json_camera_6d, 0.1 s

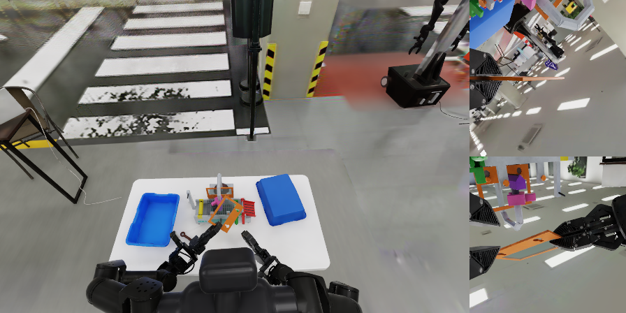R 52 384 1125, -61 -79 7, 30 -31 -90, 24. L -77 329 1094, 74 -65 18, 29 7 -95, 4. Camera 1304, -2 -64 -77
{"right": {"position": [0.052, 0.384, 1.125], "rotation": [-0.734, 0.530, -0.424, 0.300, -0.307, -0.903], "gripper": 0.024}, "left": {"position": [-0.077, 0.329, 1.094], "rotation": [-0.603, -0.761, -0.238, 0.294, 0.066, -0.954], "gripper": 0.004}}

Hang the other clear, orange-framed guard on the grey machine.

{"right": {"position": [0.055, 0.387, 1.114], "rotation": [-0.801, 0.262, -0.538, 0.395, -0.445, -0.804], "gripper": 0.036}, "left": {"position": [-0.094, 0.313, 1.099], "rotation": [-0.424, -0.826, -0.372, 0.306, 0.256, -0.917], "gripper": 0.000}}
